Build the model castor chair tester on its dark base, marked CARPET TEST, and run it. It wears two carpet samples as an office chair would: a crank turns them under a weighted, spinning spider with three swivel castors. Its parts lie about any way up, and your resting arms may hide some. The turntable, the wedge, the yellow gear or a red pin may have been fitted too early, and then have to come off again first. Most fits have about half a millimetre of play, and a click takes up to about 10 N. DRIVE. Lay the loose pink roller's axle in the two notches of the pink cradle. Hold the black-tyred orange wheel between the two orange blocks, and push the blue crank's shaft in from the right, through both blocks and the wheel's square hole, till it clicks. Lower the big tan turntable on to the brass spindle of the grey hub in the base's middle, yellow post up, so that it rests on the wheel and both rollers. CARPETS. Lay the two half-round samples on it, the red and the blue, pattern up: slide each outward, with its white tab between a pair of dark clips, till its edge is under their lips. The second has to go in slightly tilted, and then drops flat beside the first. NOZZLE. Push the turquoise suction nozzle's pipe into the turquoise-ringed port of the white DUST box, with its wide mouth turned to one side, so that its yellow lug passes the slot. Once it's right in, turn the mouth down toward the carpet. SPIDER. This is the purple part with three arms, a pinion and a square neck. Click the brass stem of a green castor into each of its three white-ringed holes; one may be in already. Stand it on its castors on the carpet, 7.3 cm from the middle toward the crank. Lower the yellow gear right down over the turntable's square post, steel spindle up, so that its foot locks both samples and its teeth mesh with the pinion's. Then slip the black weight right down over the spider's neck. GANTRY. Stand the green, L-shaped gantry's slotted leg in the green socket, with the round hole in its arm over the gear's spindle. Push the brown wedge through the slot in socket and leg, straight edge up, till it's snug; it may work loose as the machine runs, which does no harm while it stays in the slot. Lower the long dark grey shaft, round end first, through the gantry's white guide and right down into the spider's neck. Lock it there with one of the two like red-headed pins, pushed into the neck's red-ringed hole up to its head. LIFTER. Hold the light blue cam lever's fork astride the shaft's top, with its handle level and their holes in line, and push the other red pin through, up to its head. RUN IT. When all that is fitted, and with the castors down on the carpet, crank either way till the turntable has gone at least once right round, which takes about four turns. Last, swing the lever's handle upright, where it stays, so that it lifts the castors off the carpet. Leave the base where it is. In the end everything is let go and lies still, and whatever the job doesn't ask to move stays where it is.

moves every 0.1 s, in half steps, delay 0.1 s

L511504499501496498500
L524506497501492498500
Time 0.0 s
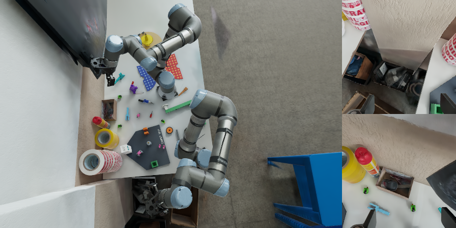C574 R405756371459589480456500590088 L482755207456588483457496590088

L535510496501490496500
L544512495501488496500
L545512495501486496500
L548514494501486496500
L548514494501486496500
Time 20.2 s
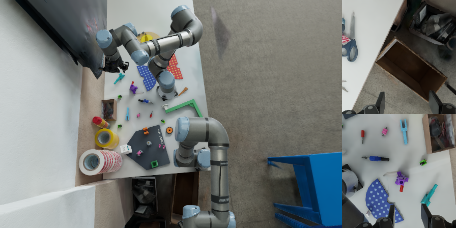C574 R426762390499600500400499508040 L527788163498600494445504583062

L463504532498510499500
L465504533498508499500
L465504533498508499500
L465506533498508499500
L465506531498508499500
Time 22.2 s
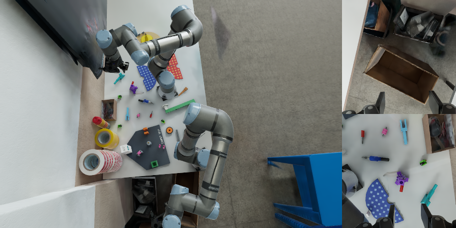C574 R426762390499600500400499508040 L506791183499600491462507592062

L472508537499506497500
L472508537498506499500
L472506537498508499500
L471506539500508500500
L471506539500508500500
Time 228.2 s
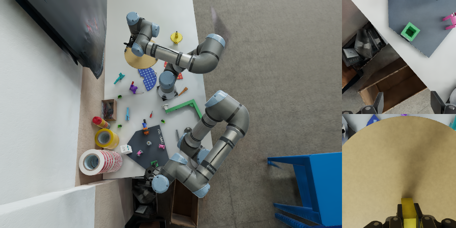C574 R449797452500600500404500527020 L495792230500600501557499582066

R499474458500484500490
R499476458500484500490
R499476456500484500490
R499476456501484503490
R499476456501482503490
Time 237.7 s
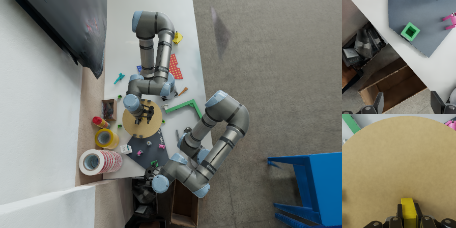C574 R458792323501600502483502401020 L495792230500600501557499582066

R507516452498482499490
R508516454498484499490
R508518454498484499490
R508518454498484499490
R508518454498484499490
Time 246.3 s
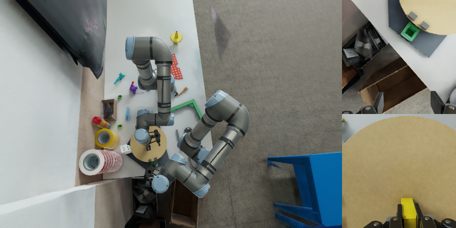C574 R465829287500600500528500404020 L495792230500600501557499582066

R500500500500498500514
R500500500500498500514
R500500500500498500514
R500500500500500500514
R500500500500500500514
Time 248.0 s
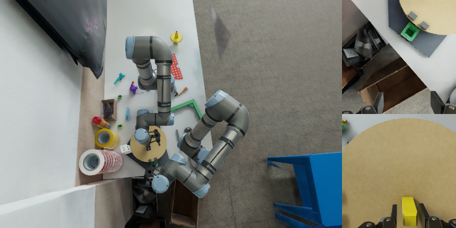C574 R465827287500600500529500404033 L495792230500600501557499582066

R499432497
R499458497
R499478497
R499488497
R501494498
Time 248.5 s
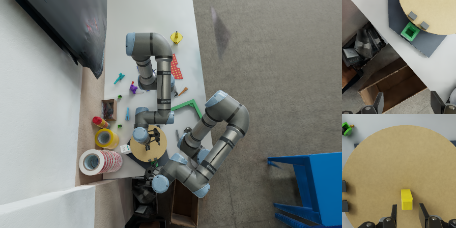C574 R465818287500600500529500404033 L495792230500600501557499582066

hold
hold
hold
hold
hold
hold
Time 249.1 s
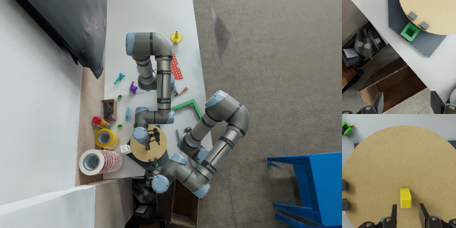C574 R465817287500600499529499404033 L495792230500600501557499582066

hold
hold
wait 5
R495494509498500499492
R490488520495500496492
R487484529493500496492
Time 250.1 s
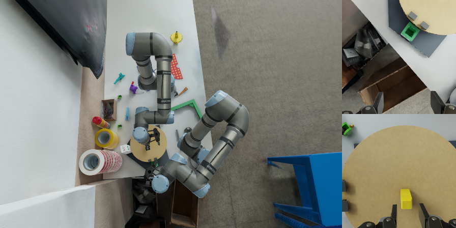C574 R465817287500600500529500404033 L495792230500600501557499582066

R483478534491500495490
R482478538489500494495
R482476538489500494500
R481476540489500494500
R485480535491500495500
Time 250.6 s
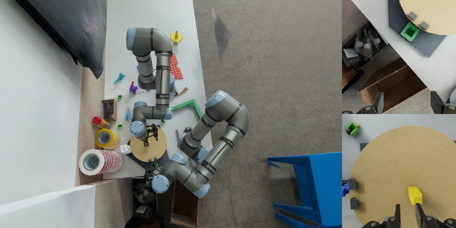C574 R463815292503600496529495404024 L495792230500600501557499582066

R486482538491502495500
R488484538494504494500
R487484542494504494500
R488484544495504494500
R488484546495504494500
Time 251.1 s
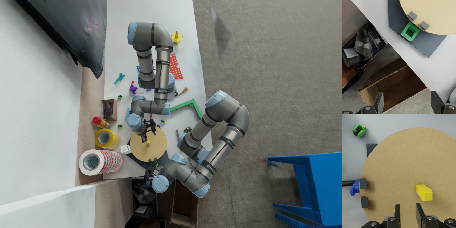C574 R461812298505600492528490404025 L495792230500600501557499582066

R489484547495504494500
R489484547495506494500
R491486541495504494500
R491488541495506494500
R493490544497506495500
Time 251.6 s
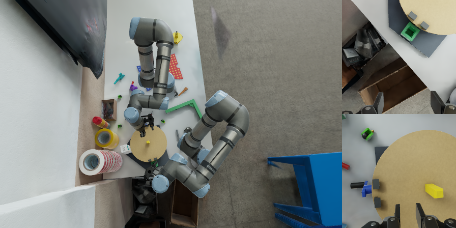C574 R460810305508599490525488404025 L495792230500600501557499582066

R492490546497506495500
R493490548497506495500
R493490548497508495500
R493490548497508495500
R493490548497508495500
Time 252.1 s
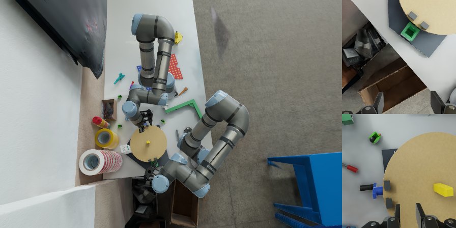C574 R459809311510599488522486403025 L495792230500600501557499582066

R493490544499506496500
R494490544499508496500
R494492544499508496500
R496492547499508496500
R495494549499508496500
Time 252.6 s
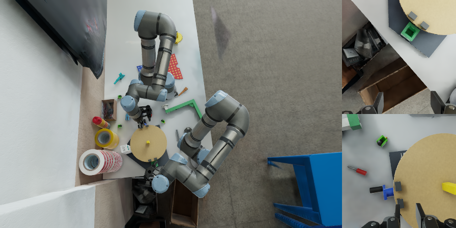C574 R458807318512598487517485403025 L495792230500600501557499582066

R497494549499508496500
R497494549499510496500
R497494549501510496500
R496494545501508496500
R496494545501508496500
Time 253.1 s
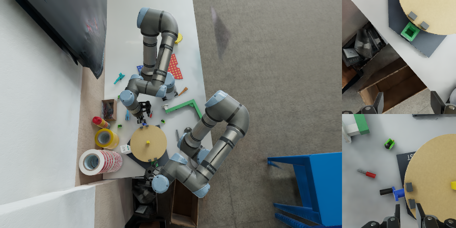C574 R457807325514598487513485402025 L495792230500600501557499582066

R498496546501508496500
R498496547501510496500
R500496548501510496500
R499496550501512496500
R499496550501512496500
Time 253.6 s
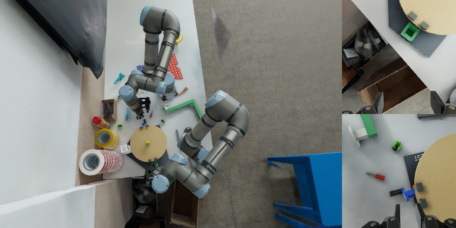C574 R457806332515598487508486401025 L495792230500600501557499582066

R499496550501510496500
R499496544501510496500
R499498544501510496500
R498498546501510496500
R500498548501510496500
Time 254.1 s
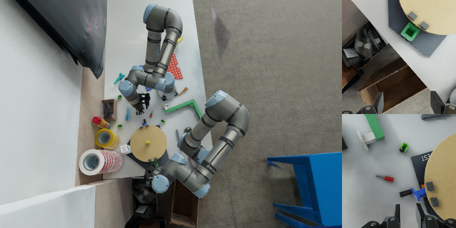C574 R457806339516598487502487401025 L495792230500600501557499582066

R500498548501510496500
R501500551501512496500
R501500551501512496500
R501500551503512497500
R501500544503510499500
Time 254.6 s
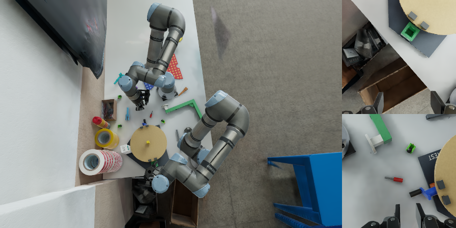C574 R457806346517598487497488401025 L495792230500600501557499582066

R501500544503510499500
R501500544503510499500
R502500547503512499500
R501500549503512497500
R501500551501512496500
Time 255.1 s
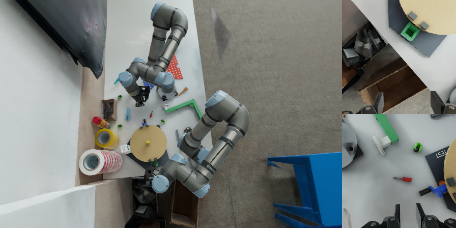C574 R457806352518598488492489401025 L495792230500600501557499582066

R501502551501512496500
R501502551501512496500
R503502545501512498500
R503502545503512499500
R503502545503512499500
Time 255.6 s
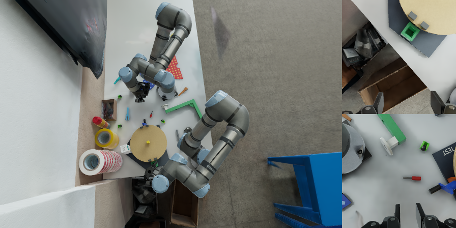C574 R457806361519598488485491402025 L495792230500600501557499582066

R502502547503512497500
R501502549503512497500
R503504549503512497500
R503504549503512497500
R503504549503514499500
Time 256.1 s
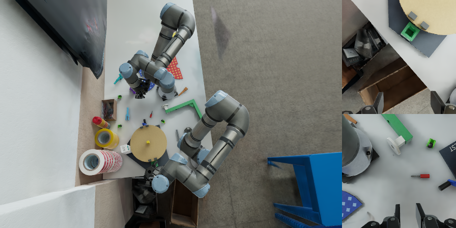C574 R457806368519597488478493403025 L495792230500600501557499582066

R503504543503512499500
R503504543503512499500
R503504545503512499500
R504504547503512499500
R503504549503514499500
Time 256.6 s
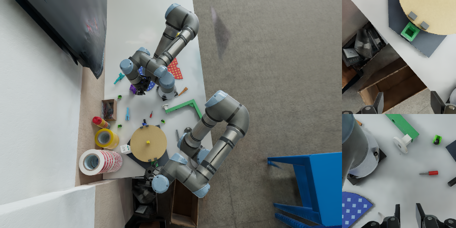C574 R458807374519597489472495404025 L495792230500600501557499582066

R503506549503514499500
R503506549503514499500
R503506549503514499500
R503506545503512499500
R505506545503512499500
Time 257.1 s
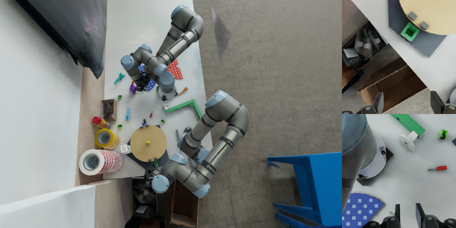C574 R458808381520597489465496406025 L495792230500600501557499582066

R505506545503512499500
R505508545503514499500
R506508548503514499500
R506508548503514499500
R505508550503514499500
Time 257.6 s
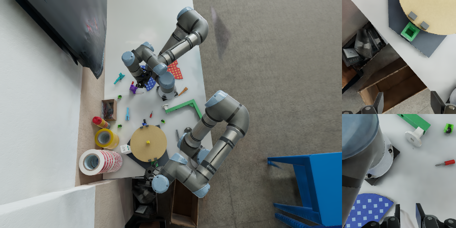C574 R459809388520597489459498409025 L495792230500600501557499582066

R505508550503514499500
R505508544503512499500
R505508544503512499500
R505510544503514499500
R505510545502514501500
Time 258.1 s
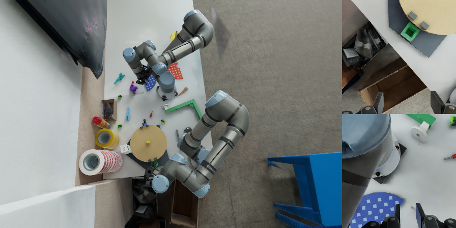C574 R460810395520597489453500412025 L495792230500600501557499582066

R506510548502516501500
R506512548502516501500
R506512548503516499500
R506512548503514499500
R505510544503512499500
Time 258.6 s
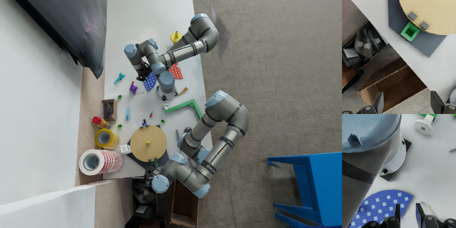C574 R461812402519597489446501416025 L495792230500600501557499582066

R507512544503512499500
R507512544503514499500
R507514544503516499500
R506514546502516501500
R506516546502516501500
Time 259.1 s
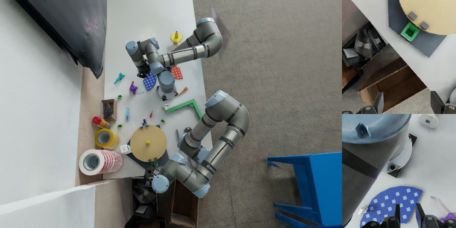C574 R462814409519597489440503420025 L495792230500600501557499582066

R508516547502516501500
R508516547502516501500
R506514540502514501500
R506514540502514501500
R506516540502514501500
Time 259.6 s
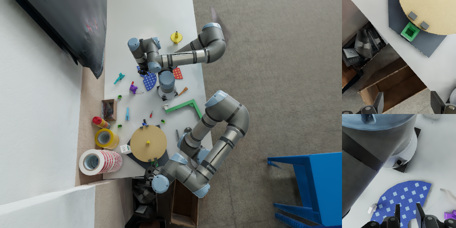C574 R463816415518598488434503425025 L495792230500600501557499582066

R508518542500516500500
R509520545500516500500
R509520545500516500500
R509520545500516500500
R509520545500516500500
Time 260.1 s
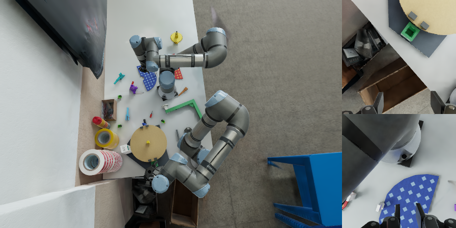C574 R464819422517598487428503431025 L495792230500600501557499582066

R507518538502514501500
R507520538500514500500
R509522538500516500500
R509524538500516500500
R510526541500518500500
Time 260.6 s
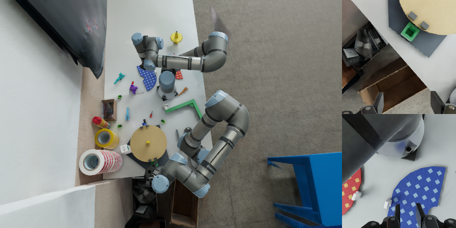C574 R465821428516598486423504437025 L495792230500600501557499582066

R510526541498518499500
R511526539497518501500
R511524539497516501500
R510522535497514501500
R509522530497514501500
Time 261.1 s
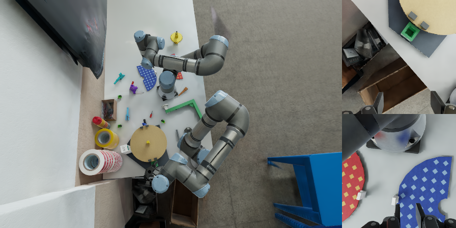C574 R466825433515598484418503444025 L495792230500600501557499582066

R507522523497512501500
R508522521497512501500
R507522517497510501500
R507520517497510501500
R506518514497508501500
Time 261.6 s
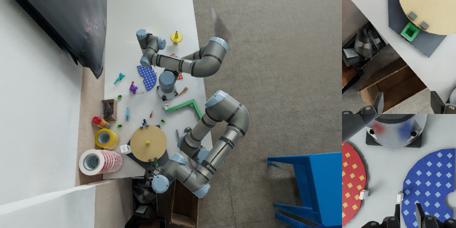C574 R468829437513597481414502450025 L495792230500600501557499582066

R504516514497508501500
R505514512497508501500
R505514510497506501500
R503512509498506499500
R504512508
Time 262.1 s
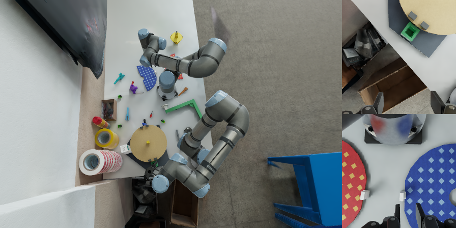C574 R468831439512597480412501453025 L495792230500600501557499582066

R504510508498506499500
R502510507
R502508507
R502508507
R503506505497504501500
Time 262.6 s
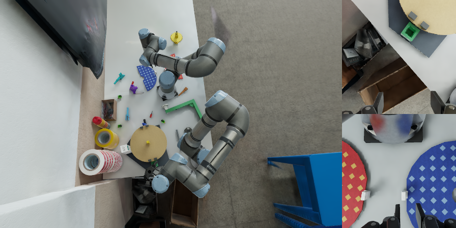C574 R469833440512597479411501455025 L495792230500600501557499582066

R503506505
R503506505
R503506505
R503506505499504502500
R501506504
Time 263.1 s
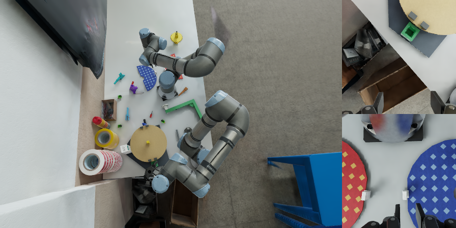C574 R469833441512597478410501457025 L495792230500600501557499582066

R501506504
R501506504
R501506504498502499500
R501504504
hold
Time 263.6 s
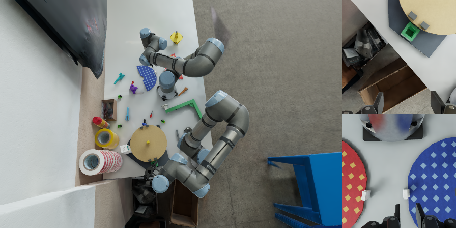C574 R470834442511597477409500458025 L495792230500600501557499582066

hold
hold
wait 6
R501512496
R502524492501502503500
R506534489
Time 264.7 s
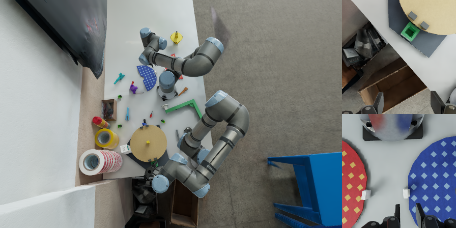C574 R469835442511597477409500458025 L495792230500600501557499582066

R507542485
R506538487
R506538487
R506536489
R506536489
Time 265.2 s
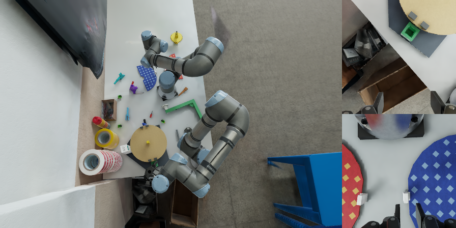C574 R470840441510597477409499459025 L495792230500600501557499582066

R506534489
R506532489
R505530491
R504522493
R504520493
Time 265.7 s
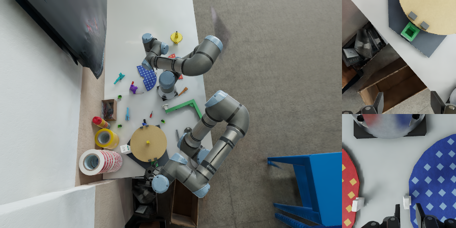C574 R470845439509597477409499459025 L495792230500600501557499582066

R504520495
R504520495
R504520495
R504518495
R504516495
